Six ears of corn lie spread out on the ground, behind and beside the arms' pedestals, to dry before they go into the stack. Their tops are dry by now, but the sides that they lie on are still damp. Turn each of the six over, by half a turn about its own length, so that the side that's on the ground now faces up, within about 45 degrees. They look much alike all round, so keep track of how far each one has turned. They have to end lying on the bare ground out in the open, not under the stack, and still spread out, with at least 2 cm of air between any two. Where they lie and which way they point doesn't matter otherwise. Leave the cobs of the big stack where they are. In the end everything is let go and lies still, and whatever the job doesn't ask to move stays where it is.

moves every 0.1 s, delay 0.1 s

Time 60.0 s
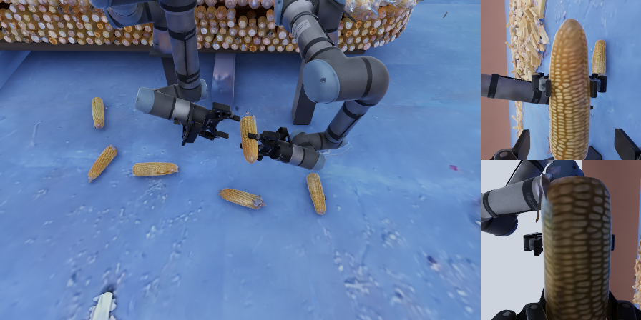C553 R504678405410456495456590498056 L499676416590544504456590498088

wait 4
R500501499
R500504496500498497490
R500509491500496494490
R501515486500494490490
R503522479501492485490
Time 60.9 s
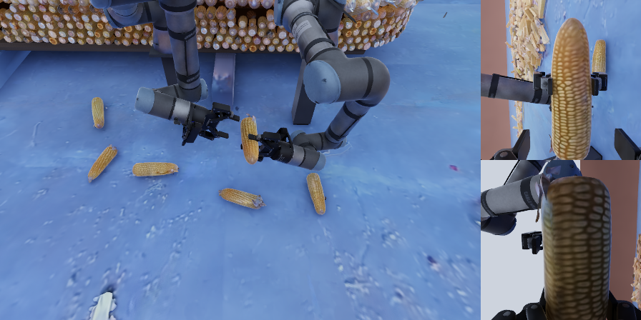C553 R505679405410458494458591498056 L499676416590544504456590498088

R506528473501490481490
R510536468501488477490
R516543465501486473490
R523550462502485469490
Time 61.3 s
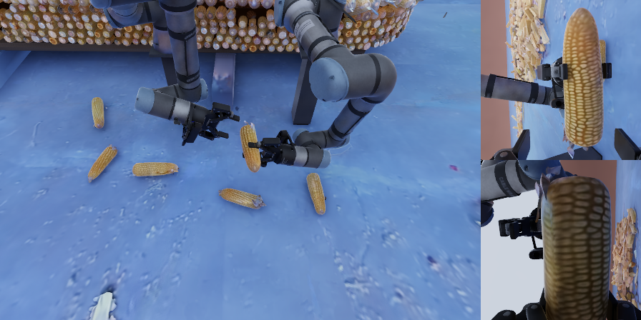C553 R506686399405471486472596496056 L499676416590544504456590498088

R532557462503484466490
R542563463504483463490
R553567465505483460490
R564570470506484458490
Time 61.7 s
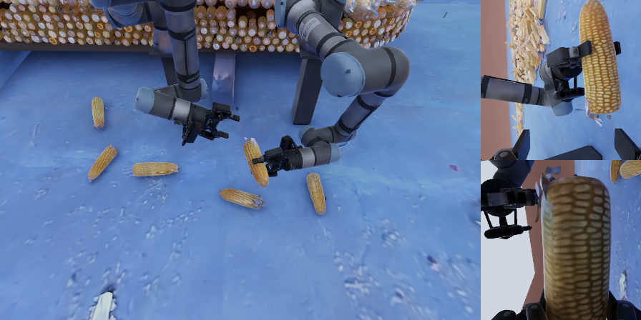C553 R512699390404498473499600496056 L499676416590544504456590498088

R575572477508485456490
R586572485509486455490
R596570494511488455490
R604566504513489455490
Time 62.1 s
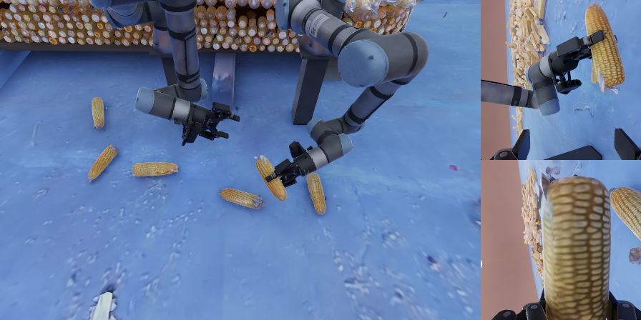C553 R529717384414534462534594505056 L499676416590544504456590498088

R611561515515490455490
R615554526516492456490
R618547536518493457490
R618539544519494459490
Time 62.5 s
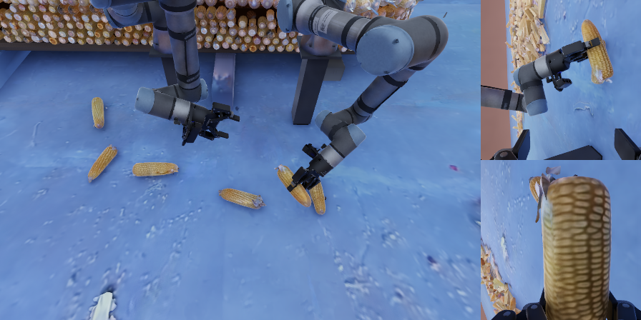C553 R554732386436567461565573519056 L499676416590544504456590498088

R615530552520495461490
R611522557520496464490
R605513561520497467490
R598506563520498470490
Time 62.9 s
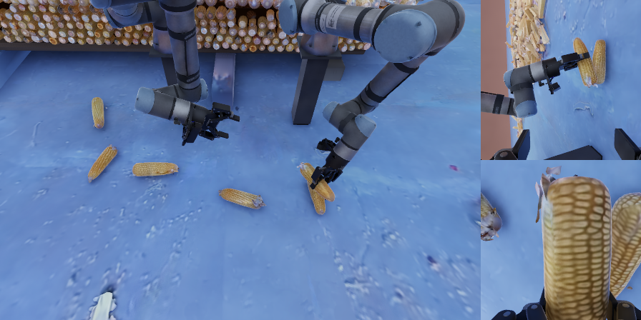C553 R582741398464589472583544533056 L499676416590544504456590498088

R589500562520499473490
R578496559519499476490
R567493554517499479490
R556491547515500483490
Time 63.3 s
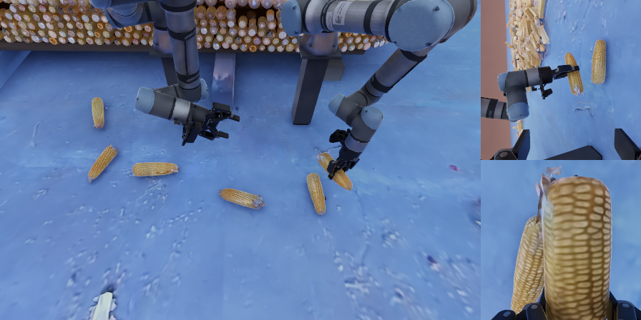C553 R604742413486598487590518539056 L499676416590544504456590498088

R544491538512500487490
R532492528509500491490
R520494518505500494490
R512496510503500496490
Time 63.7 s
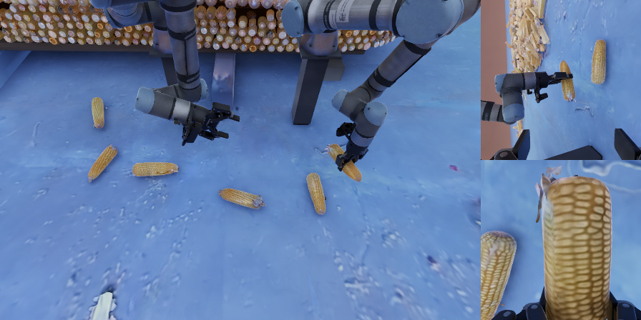C553 R615741423497600498591503540056 L499676416590544504456590498088

R506497505
R504498502
R502498501
R502498500
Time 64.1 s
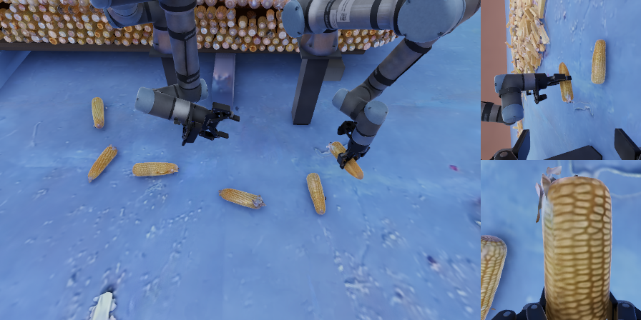C553 R617740425499600500591500540056 L499676416590544504456590498088

R501498500
hold
hold
hold
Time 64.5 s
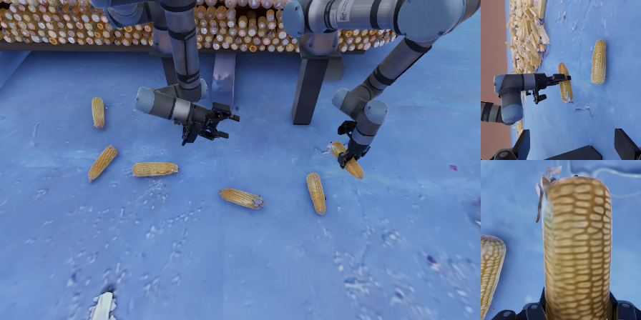C553 R617740425500600500591500540056 L499676416590544504456590498088

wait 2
R501515498
R502546497
R501578499
R499586501
R498570503
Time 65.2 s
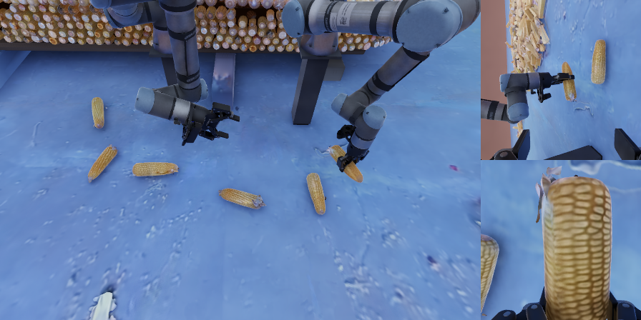C553 R618748424500600500591500540056 L499676416590544504456590498088

R497548503
R497527503
R498514502
R498508501
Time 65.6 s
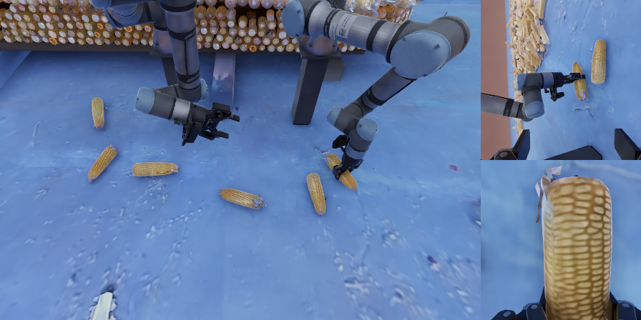C553 R617761424500600500591500540056 L499676416590544504456590498088

R499504501
R499503501
hold
hold
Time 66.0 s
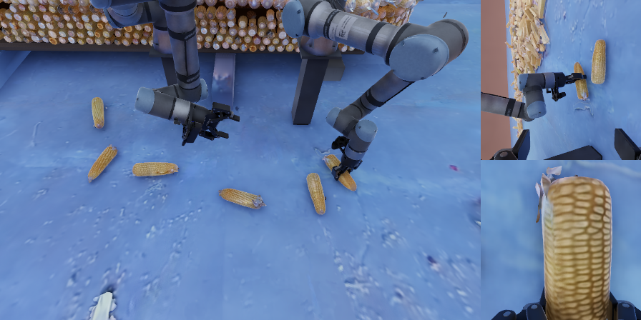C553 R617763425500600500591500540056 L499676416590544504456590498088

hold
hold
hold
R500499500500500500532
R500499500500500500532
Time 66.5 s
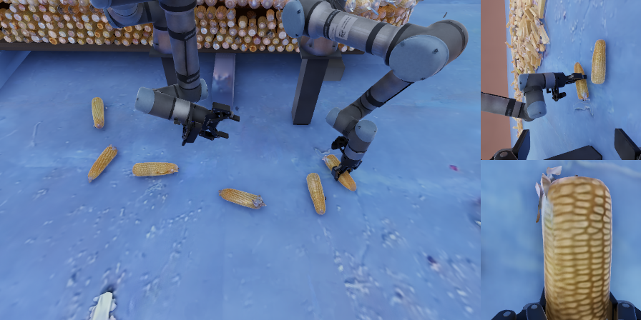C553 R617763425500600500591500540056 L499676416590544504456590498088

R500499500500500500532
R500499500500500500532
R501478499500500500525
R501458499500500500509
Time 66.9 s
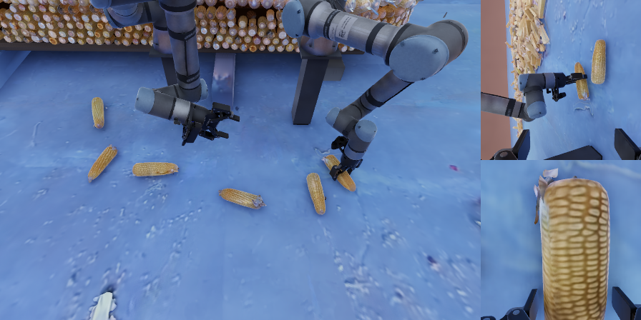C553 R617763425500600500591500540083 L499676416590544504456590498088

R501439499
R500426500
R500440500
R500458500
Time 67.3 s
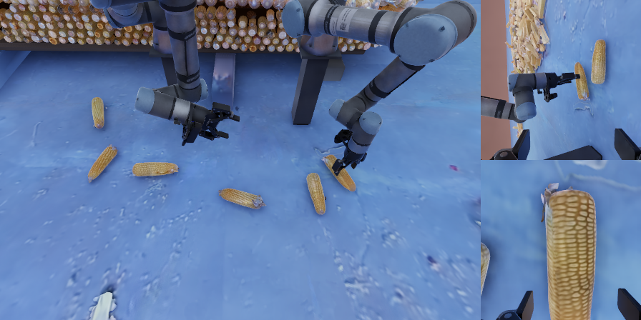C553 R617750424500600500591500540088 L499676416590544504456590498088

R500476501
R500488500
R500495500
R500498500
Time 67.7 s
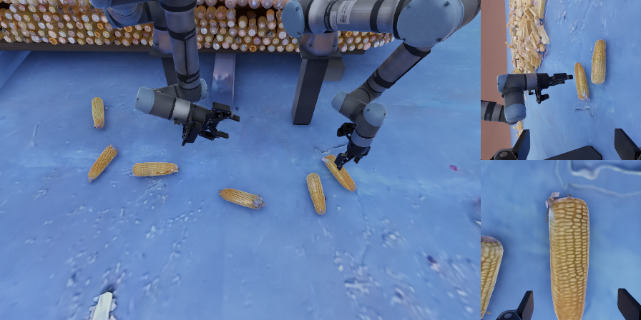C553 R617742425500600500591500540088 L499676416590544504456590498088

hold
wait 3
R493502491500503500500
R473504469500509500500
R444505442500518500500
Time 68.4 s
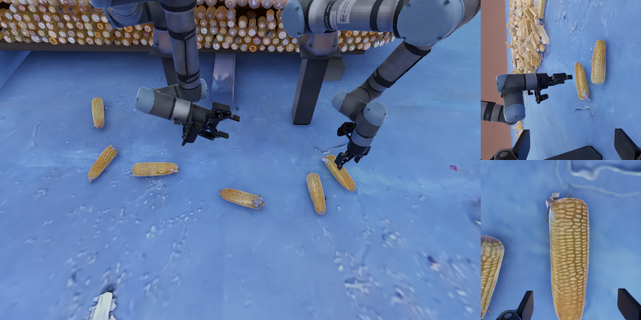C553 R616742424500600500592500540088 L499676416590544504456590498088

R414505420500525500500
R424503431500522500500
R413500432500523500500
R423499447500519500500
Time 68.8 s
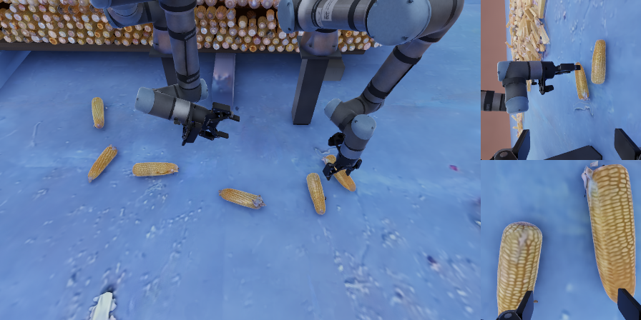C553 R601743409500600501597500524088 L499676416590544504456590498088

R442498462500513500500
R461498476499508500500
R478499487499504500500
R489499493
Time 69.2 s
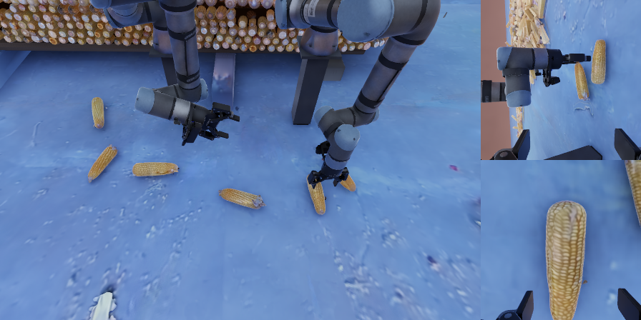C553 R586743399500600501599500512088 L499676416590544504456590498088

R495499496
R498499497
hold
hold
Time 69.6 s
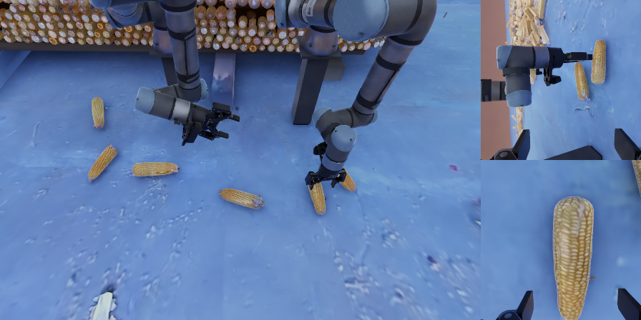C553 R584743397500600500599500510088 L499676416590544504456590498088

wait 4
R501514501
R502543502501501500500
R501572506
R500580510
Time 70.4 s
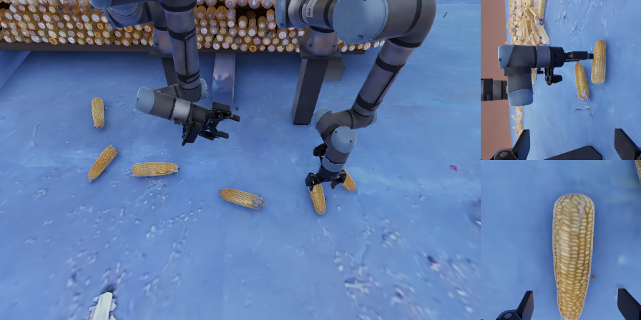C553 R585746397500600500599500510088 L499676416590544504456590498088

R500565509
R500544508
R500525506
R500513504
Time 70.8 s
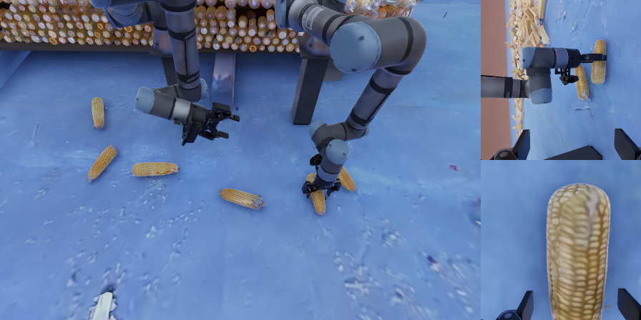C553 R585762398500600500600500510088 L499676416590544504456590498088

R500507503
R500503502
hold
hold
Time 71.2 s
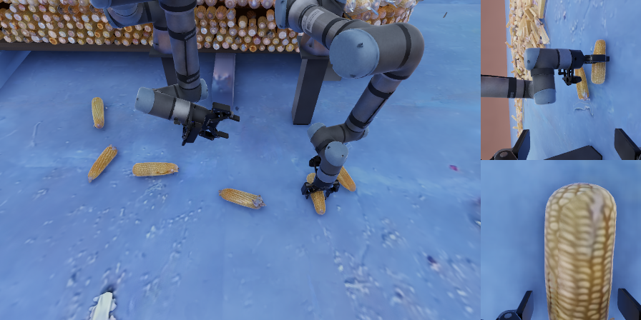C553 R585764399500600500600500510088 L499676416590544504456590498088

hold
hold
hold
hold
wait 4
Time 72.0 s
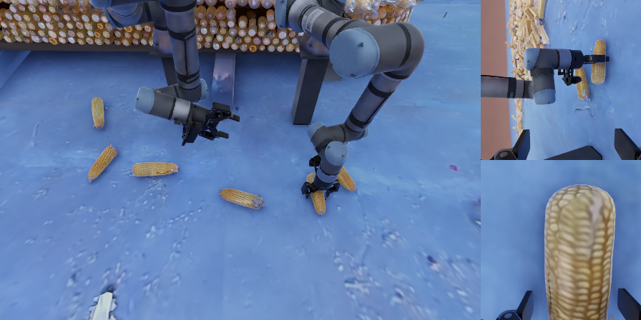C553 R585764399500600501600500510088 L499676416590544504456590498088

hold
hold
R499501500500501500460
R499501500500501500460
R500501500500501500460
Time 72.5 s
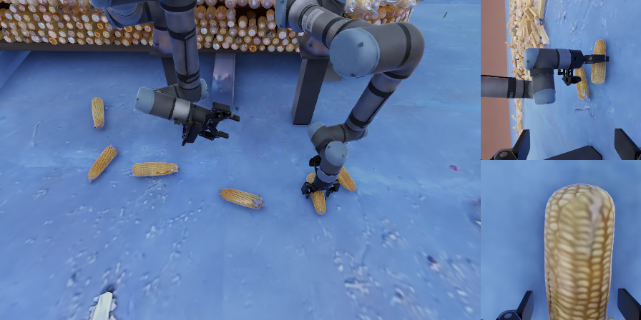C553 R585764399500600501600500509088 L499676416590544504456590498088

hold
R500501501500500500460
R499501501500500500460
R499501501500500500460
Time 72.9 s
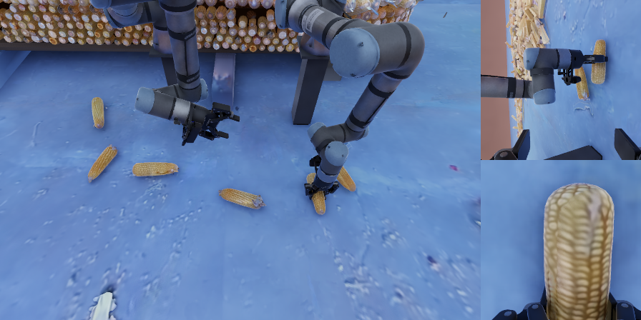C553 R585764399500600500600500509054 L499676416590544504456590498088

R499501501500500500460
R499488501500500500460
R499476501
R500464501
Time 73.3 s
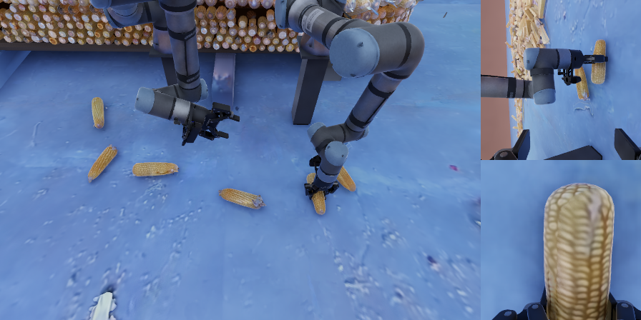C553 R585764399500600500600500509054 L499676416590544504456590498088

R500454499
R500463500
R500473500
R500484500
